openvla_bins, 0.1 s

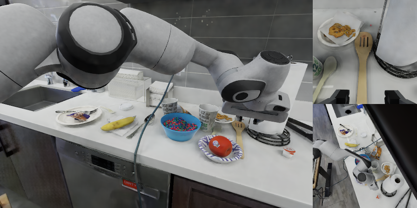R 356 63 614, 18 65 74, 92 16 -37, 41. Camera 400, 1 -92 -38

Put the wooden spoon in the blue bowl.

129 129 129 128 128 128 138
